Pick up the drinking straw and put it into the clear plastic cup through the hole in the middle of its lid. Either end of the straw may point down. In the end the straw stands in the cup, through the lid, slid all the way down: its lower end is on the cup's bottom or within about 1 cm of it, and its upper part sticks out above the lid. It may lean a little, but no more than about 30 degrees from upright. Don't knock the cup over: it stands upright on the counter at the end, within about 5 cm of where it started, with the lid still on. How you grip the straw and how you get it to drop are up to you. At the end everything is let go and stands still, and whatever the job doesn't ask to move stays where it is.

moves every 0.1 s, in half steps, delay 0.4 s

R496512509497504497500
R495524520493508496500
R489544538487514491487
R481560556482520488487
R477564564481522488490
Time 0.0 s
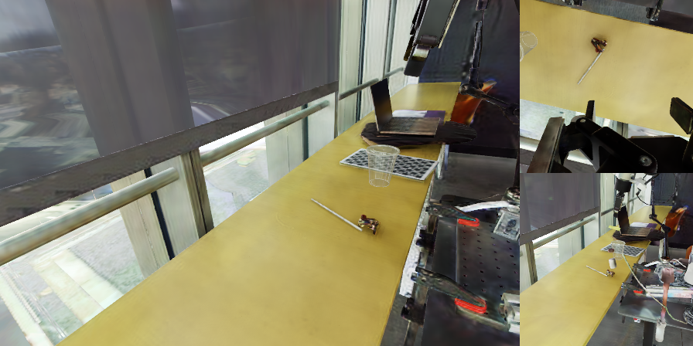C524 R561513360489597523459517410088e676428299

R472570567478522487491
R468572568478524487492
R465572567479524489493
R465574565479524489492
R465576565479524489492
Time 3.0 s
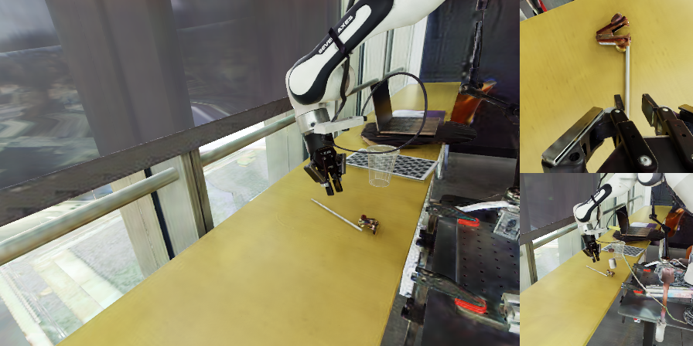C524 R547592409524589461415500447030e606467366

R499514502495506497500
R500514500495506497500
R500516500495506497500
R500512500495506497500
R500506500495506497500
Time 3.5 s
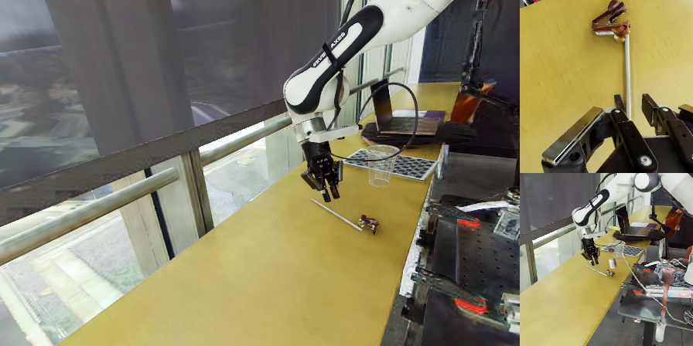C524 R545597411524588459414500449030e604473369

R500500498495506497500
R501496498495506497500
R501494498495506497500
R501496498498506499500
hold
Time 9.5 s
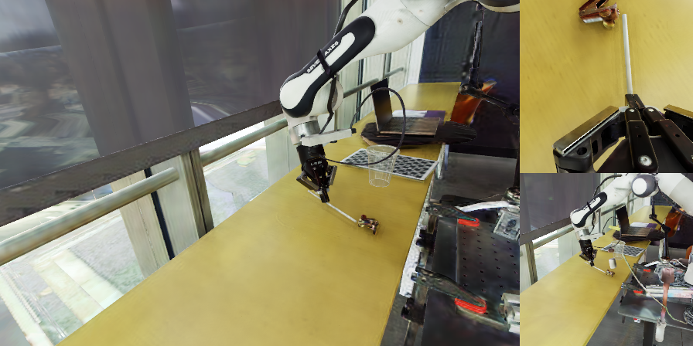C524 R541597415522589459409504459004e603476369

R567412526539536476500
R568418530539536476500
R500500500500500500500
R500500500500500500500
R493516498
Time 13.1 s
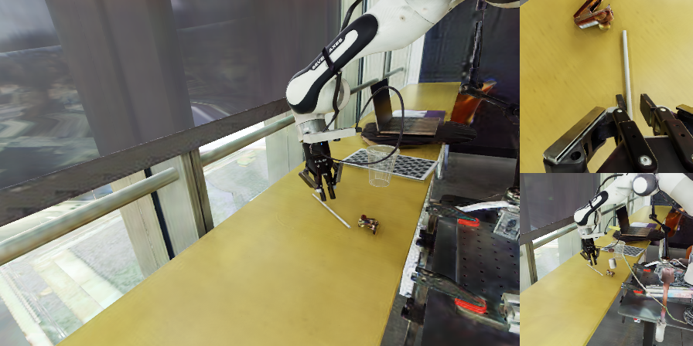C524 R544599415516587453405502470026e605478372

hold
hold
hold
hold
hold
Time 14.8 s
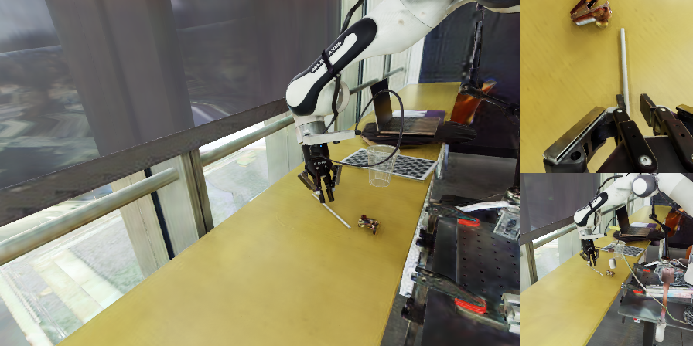C524 R543602414515586452405500470026e605480372

R498524507
R498520507
R496516507
R496512507
R496508507
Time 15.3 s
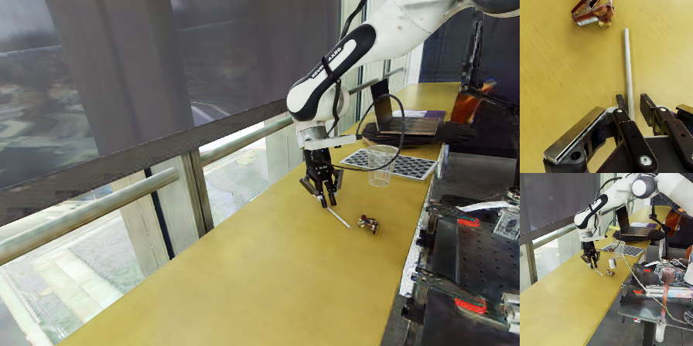C524 R544604413516586451405501469026e604481373

R494508510
R496508507
R496508507
R499506504
R499506504
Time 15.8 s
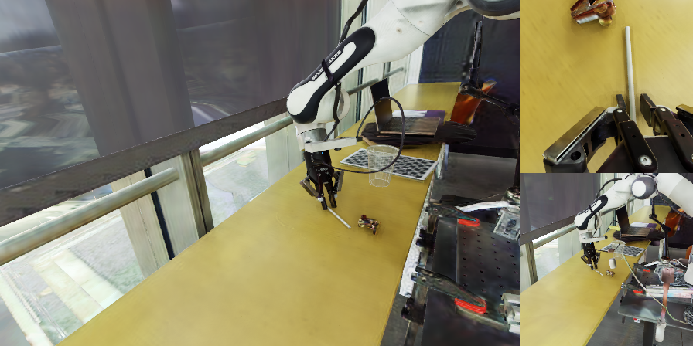C524 R544606414516586452405501469026e604482373

R500506502
R500506502
R500506502
R500506502
R500506502
R500506502
R500506502
R500506502
R500500502
R500494502
R500494502500500500474
R502494500500500500474
R504494499500500498477
R505494497500500498487
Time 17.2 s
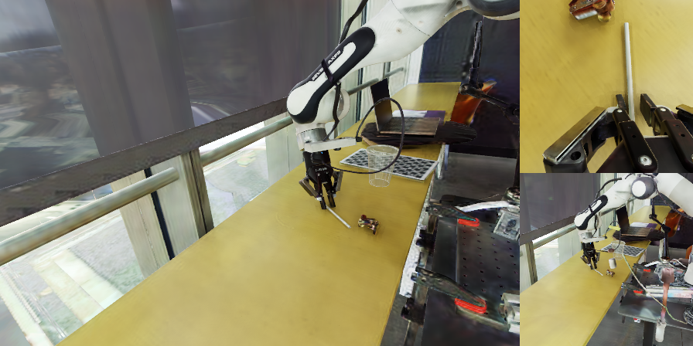C524 R544606414516587452405500469026e604482373

R507494496
R507494496
R507494496
R507494496
R507494496
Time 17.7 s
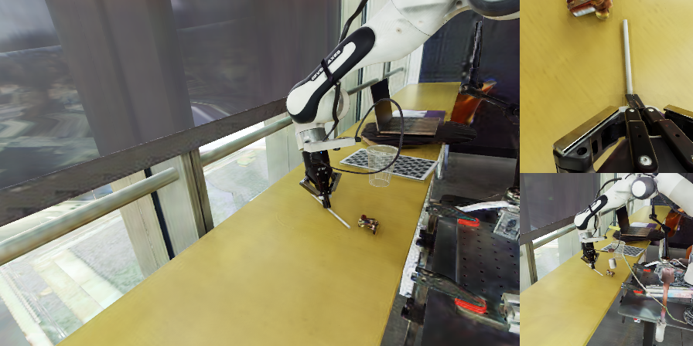C524 R543606415515587453405500469004e604482373

R507494496
R507494496
R507494496
R507494496
R507494496
R505494497
R503494497
R503494497
R501494498
R500494498
R498494499
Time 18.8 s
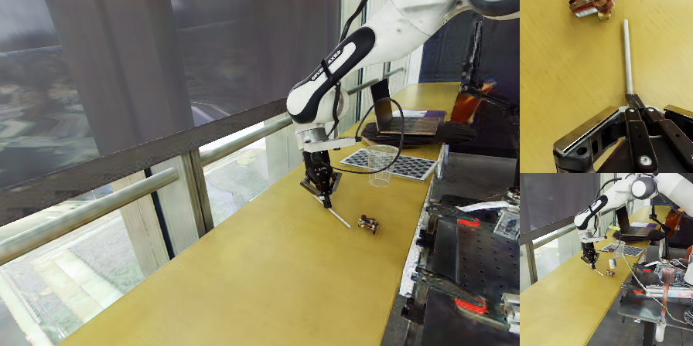C524 R544606415516587453405500469005e604482373

R496496499
R496498499
hold
hold
hold
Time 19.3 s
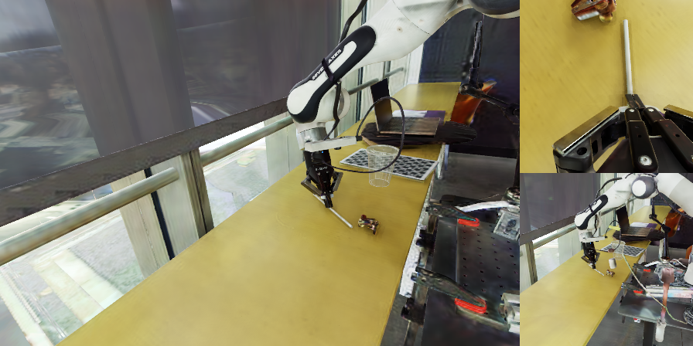C524 R544605414516587453405501469005e604481373

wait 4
R500490500
R500478500
R505452503505506497496
R512430505511512493496
R525412510519520487496
R538402513527526483496
R548402517532530479496
R552406520536530478496
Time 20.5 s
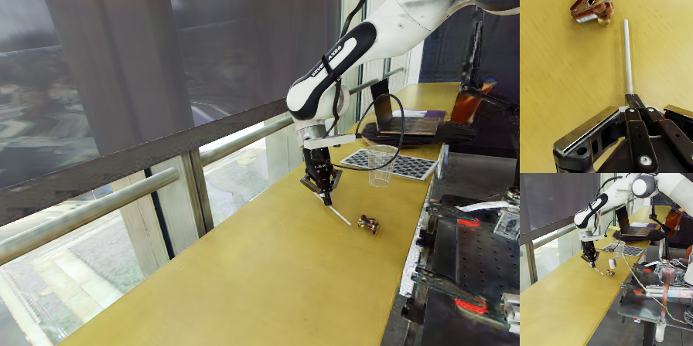C524 R543602415516587453404502470004e605479372

R556412525538532478496
R559418528538532478496
R560424532538532480496
R559426537538530480496
R560430540538530480496
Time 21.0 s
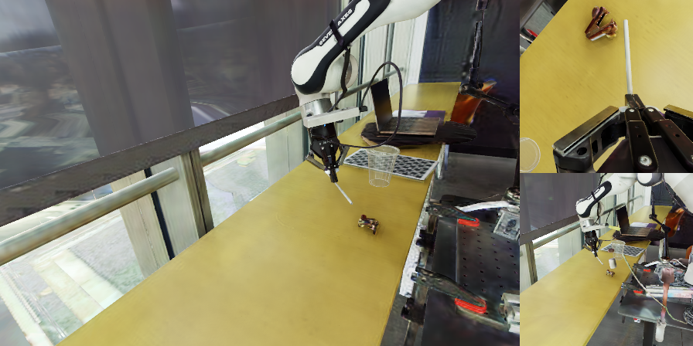C524 R549585418519591463402516489004e607464365

R558432541538530480496
R557434543539530482496
R555436546539530482496
R555440546537530482496
R554442548536530480496
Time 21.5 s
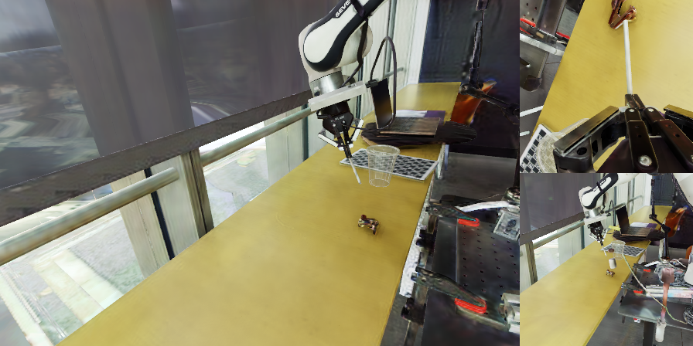C524 R561570424528593478406531514004e611452356

R553446546536530480496
R553446546536530478496
R552448542536530478496
R550450541533530477496
R547454540533530477496
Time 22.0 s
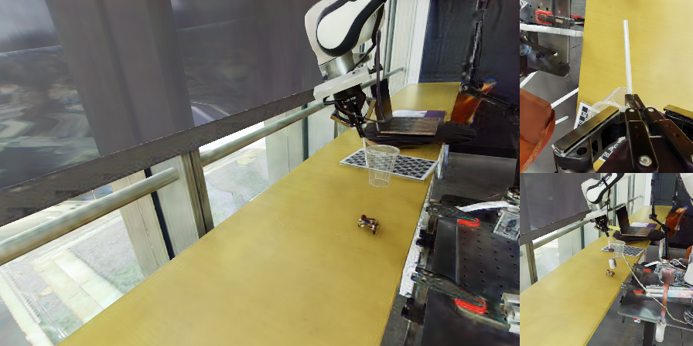C524 R573557433538592492418537543004e615445350

R545456540533530477496
R541460541535528477496
R535462541535528477496
R529466540535528477496
R525472541535530475496
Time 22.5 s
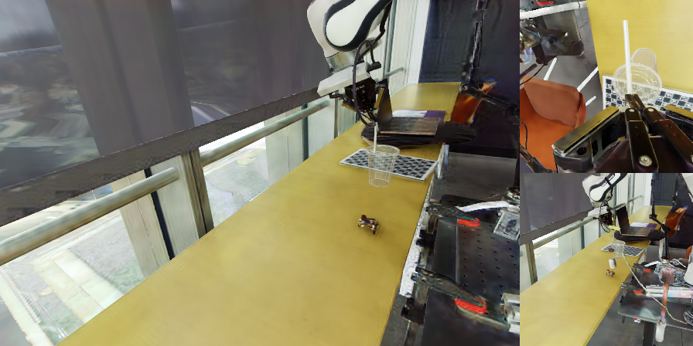C524 R583550439549587501433537565004e615444348

R519478541535530475496
R515484544536530472496
R507490542536528472496
R502494539536528472496
R494498534536528472496
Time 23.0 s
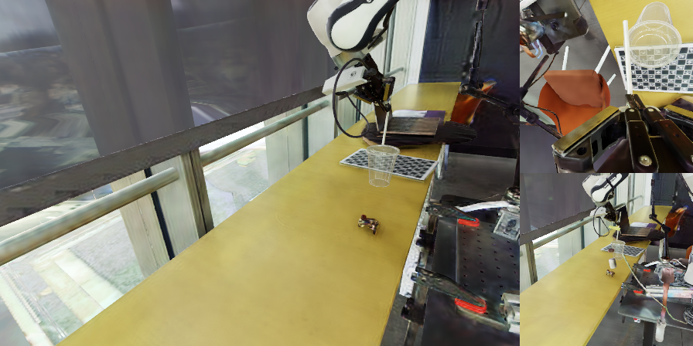C524 R594544444562578506456529585004e613444347

R491502531536528472496
R485506529534526473496
R480510526530522474496
R477512524526518479496
R475514525518512483496
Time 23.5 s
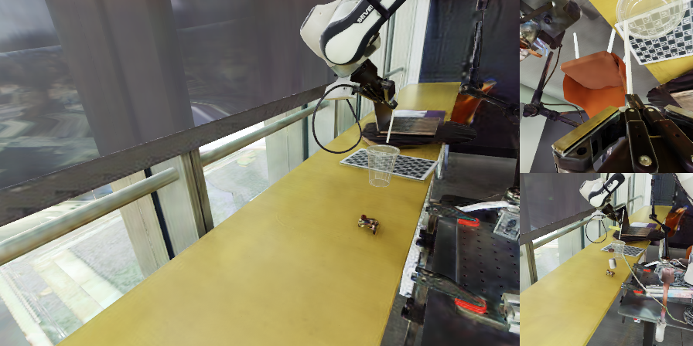C524 R598544446574568505479515597004e607450348

R477514524514506488496
R477516522510504491496
R476512521507502494496
R477508516
R475506515
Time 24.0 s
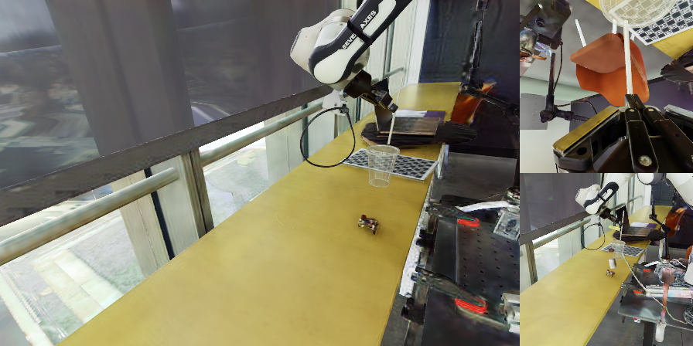C524 R599546447581558504493504600004e601458350

R477504514
R476504512
R478504512
R480504511
R484504510
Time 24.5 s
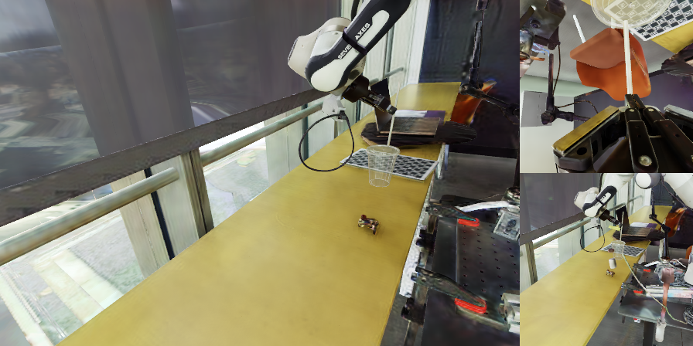C524 R599547448583556504495500600004e598461351

R491502506
R497500505
hold
hold
hold
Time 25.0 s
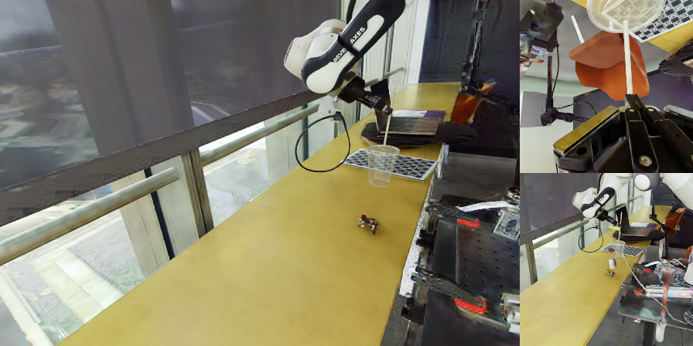C524 R596548449583555505495499600004e597463351

hold
R499500496
R499500496
R499498496
R499498496
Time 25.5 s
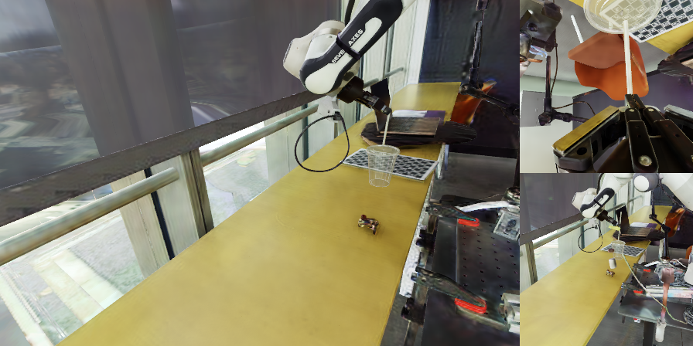C524 R596548450583555505494500600004e597464352

R499498496
R498500492
R496502491
R496504491
R498506492
R498508492
R500512494
R501514496
R501516496
R503518497
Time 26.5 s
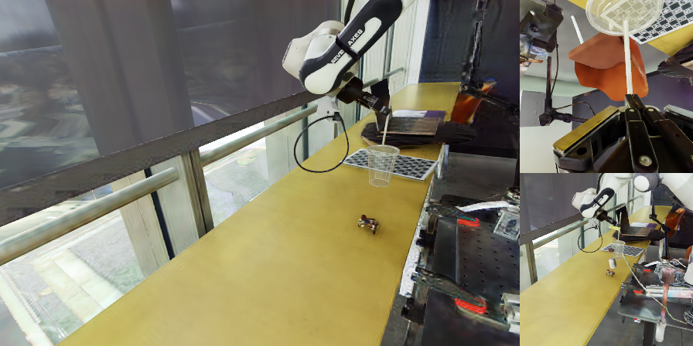C524 R595548449583556505494500600004e597464352

R503522497
R504524499
R504528501
R504524501
R503520503
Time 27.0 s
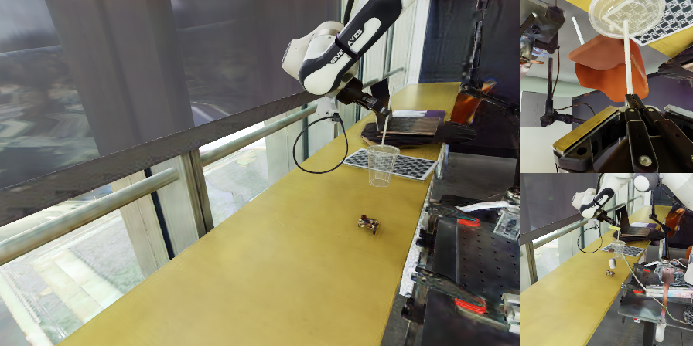C524 R595549449583556505494501600004e597464352

R503516503
R503516503
R503516503
R503516503
R503516503
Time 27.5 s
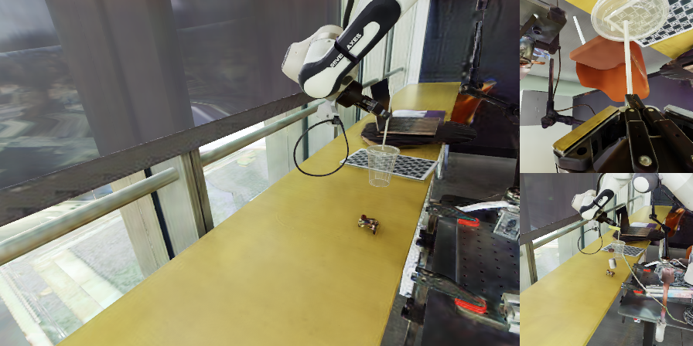C524 R595551448583555504494502600004e596465352

R503514503
R501514504
R501514504
R501512504
hold
R499490502
R496484501
R496484501
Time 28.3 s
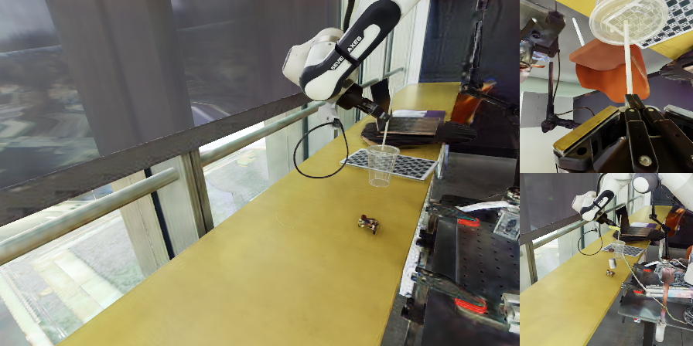C524 R595553448583556505494500600004e596466352

R494494501
R494506501
R494534501
R494554500
R494558501
R496562501
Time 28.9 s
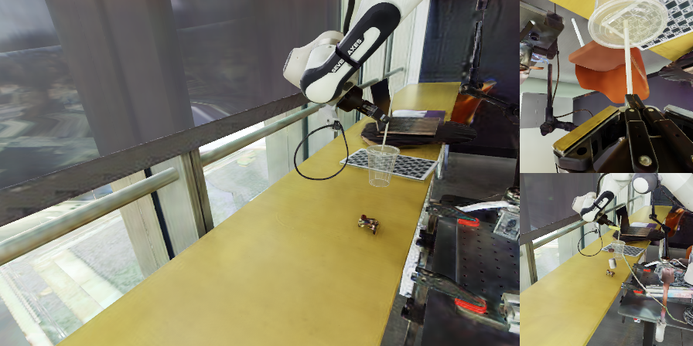C524 R595554449583556505494500600004e596467353

R497558503
R495550505
R493544506
R493536506
R493530506
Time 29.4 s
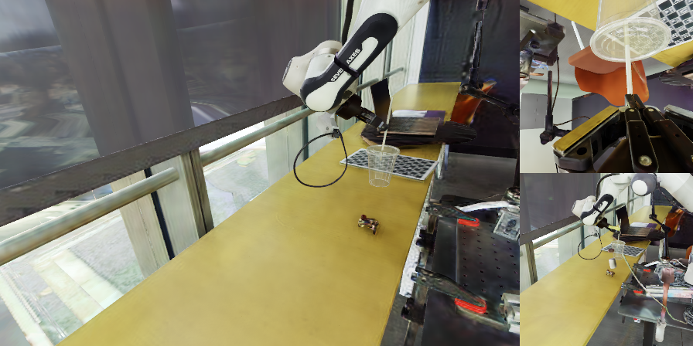C524 R594561448583556505494500600004e595469353

R493528506
R493528506
R493530506
R493530506
R495526505
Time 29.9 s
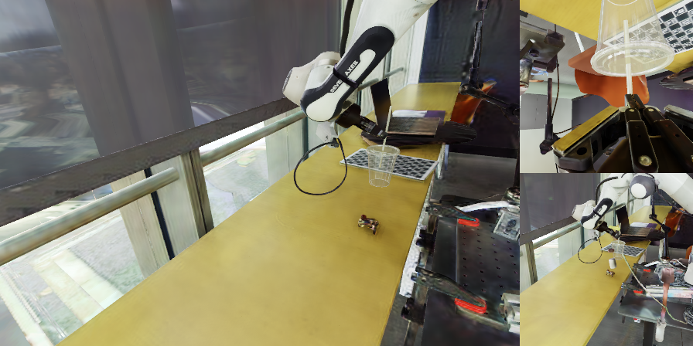C524 R594566448583556505494500600004e594472354

R495520505
R497516505
R495514505
R497512505
R497512505
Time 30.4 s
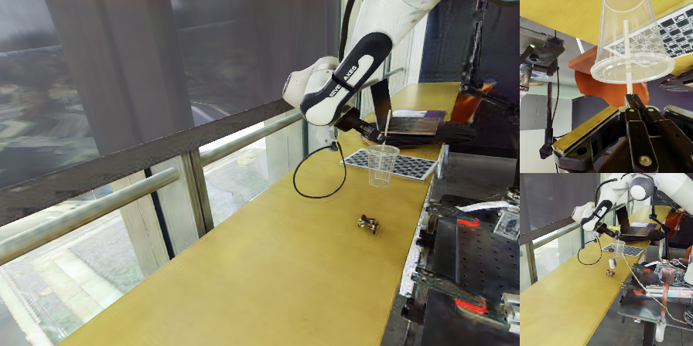C524 R594569448583556505494500600004e593474355

R497512505
R499508502
R499504502
hold
hold
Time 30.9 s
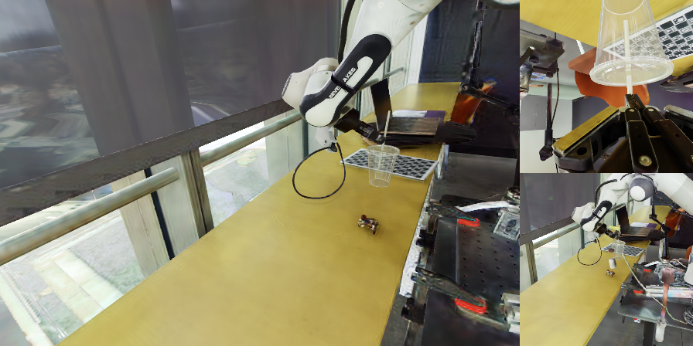C524 R593570449583556505494500600004e593475355

R501496498
R503496495
R503496495
R503496495
R503496495
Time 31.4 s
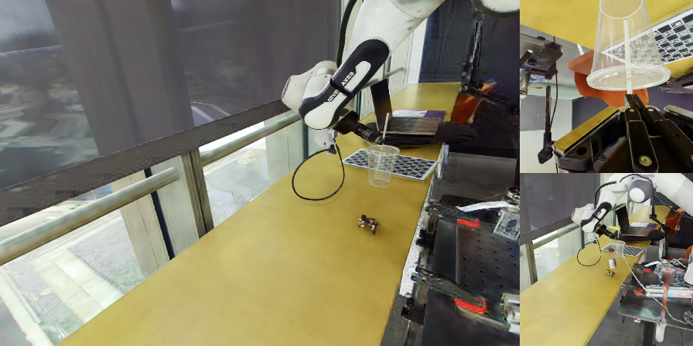C524 R593571449583556505494500600004e592476356

R503496495
R503496495
R501496496500500500522
R501498498500500500522
R501498498500500500520
R501498498500500500511
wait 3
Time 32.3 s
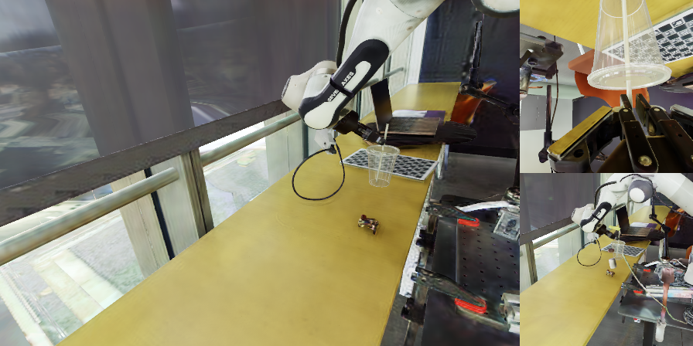C524 R593571449583556505494500600020e593476356

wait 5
R486486495500500500516
R470472495500500500516
R443446496500500500540
R419428498500498500533
R416430501500498502540
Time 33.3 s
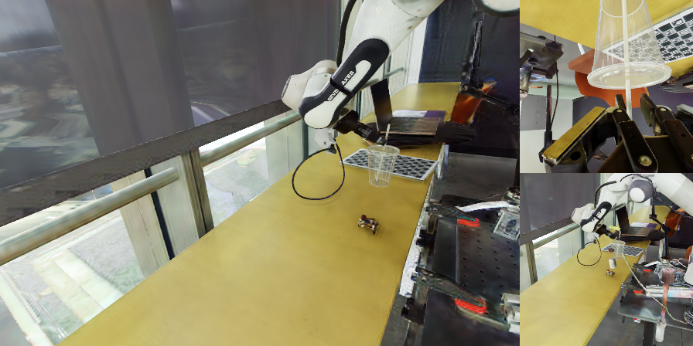C524 R593570449583556505494500600029e592476355

R420440504499498502539
R448466507496498501530
R470488512496498499521
R485506514496498499511
R492516517
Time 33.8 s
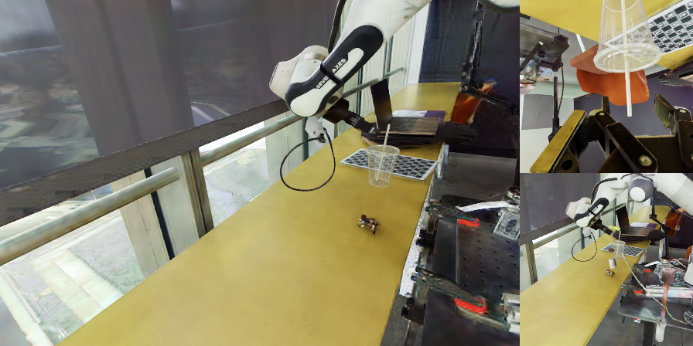C524 R583558446583556505495498600067e592475354

R494518516
R491518515
R489514515
R486506512
R487498507
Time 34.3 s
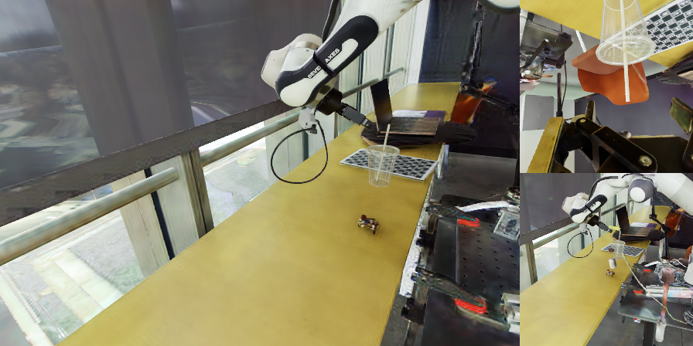C524 R580555446583556504495499600088e592476354

R490494502
R494492500
R500494498
R501498498
R503500497
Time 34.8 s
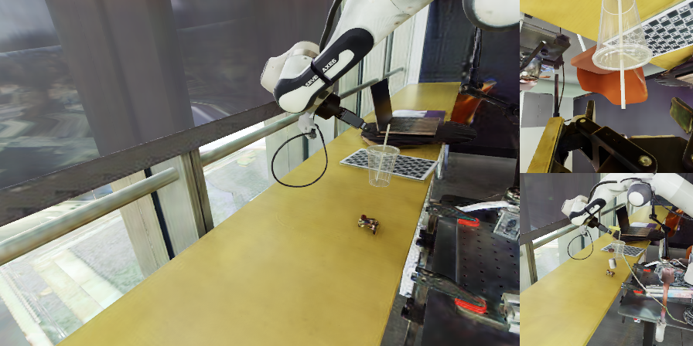C524 R579558448583555505494501600088e591480356

R505500497
R503500497
R503500497
R503500497
R503500497
R503500497
R503500497
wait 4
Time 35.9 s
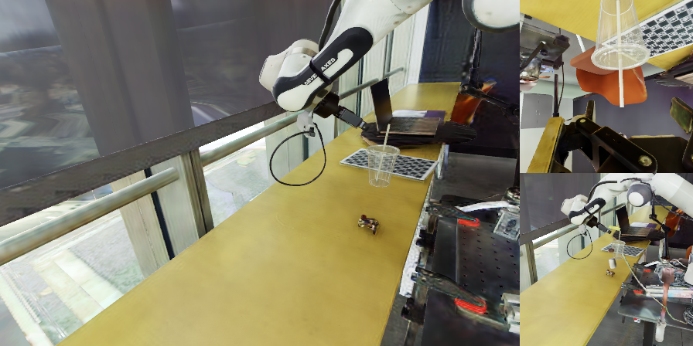C524 R579557448583556505494500600088e591480356

hold
hold
hold
hold
hold
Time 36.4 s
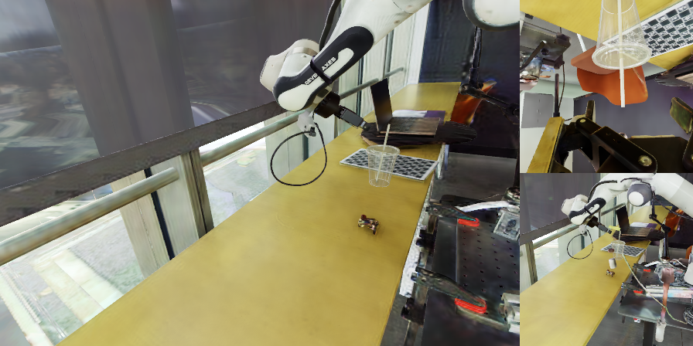C524 R579557448583556504495501600088e591480356

hold
R499502504
R499500504
R499500504
hold
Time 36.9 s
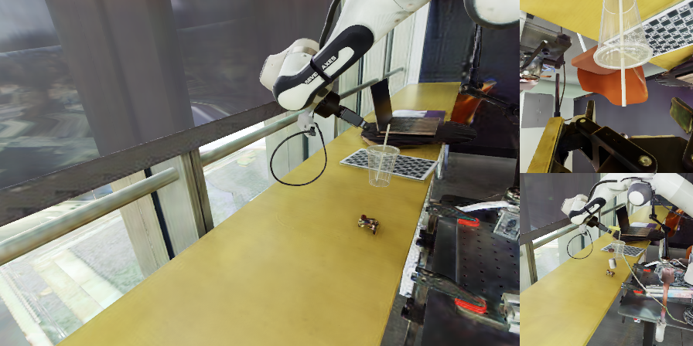C524 R579557447583556504494501600088e591479356

hold
hold
hold
hold
hold
